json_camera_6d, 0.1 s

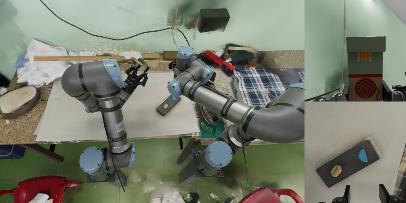R 156 -71 1080, -1 52 85, 96 -24 15, 46. L -44 -194 957, 61 -79 -3, 74 58 -34, 48. Camera 1078, 1 -50 -87
{"right": {"position": [0.156, -0.071, 1.080], "rotation": [-0.287, -0.818, 0.499, 0.958, -0.242, 0.154], "gripper": 0.046}, "left": {"position": [-0.044, -0.194, 0.957], "rotation": [-0.287, -0.181, -0.941, 0.740, 0.582, -0.338], "gripper": 0.048}}

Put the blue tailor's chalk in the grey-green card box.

{"right": {"position": [0.168, -0.025, 1.148], "rotation": [-0.455, -0.770, 0.447, 0.891, -0.387, 0.238], "gripper": 0.046}, "left": {"position": [-0.057, -0.199, 0.960], "rotation": [-0.346, -0.111, -0.932, 0.727, 0.596, -0.341], "gripper": 0.007}}
